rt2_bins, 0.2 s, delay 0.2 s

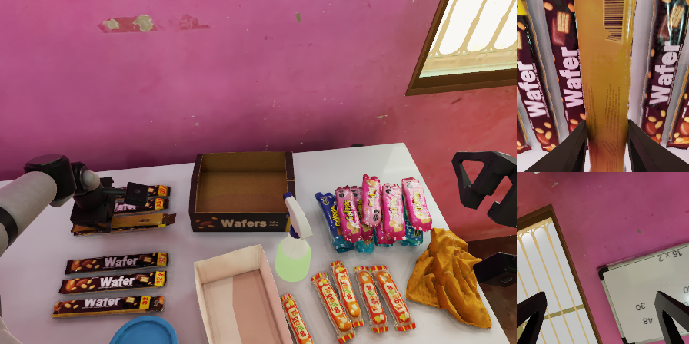R 281 -266 415, 92 2 -39, 12 93 34, 89. L 493 328 80, 1 -2 -100, -100 4 -1, 32. Camera 11 62 778, 64 -8 -77, -13 -99 0

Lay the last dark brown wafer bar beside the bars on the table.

0 128 128 128 128 128 128 3 127 132 118 128 127 128 174
